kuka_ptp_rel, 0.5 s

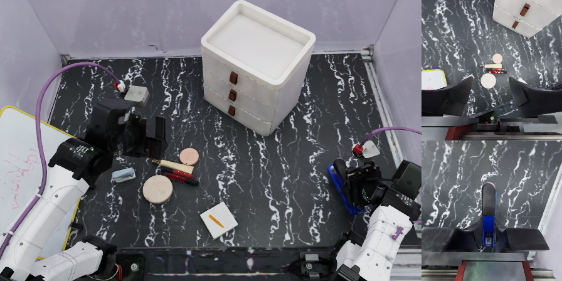R joints -38 42 25 -40 -39 -44, 192 -346 78, 72 23 -66, 31 -95 1, 24. L joints -25 59 60 -41 -2 -11, 263 178 219, 70 -29 -65, -29 -95 12, 91. Camera -180 0 950, 51 2 -86, 0 -100 -3

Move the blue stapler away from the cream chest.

R: PTP_REL {A1 -0.01, A2 1.25, A3 -4.24, A4 5.13, A5 -0.11, A6 -0.31}
R: GRIP(0.0)
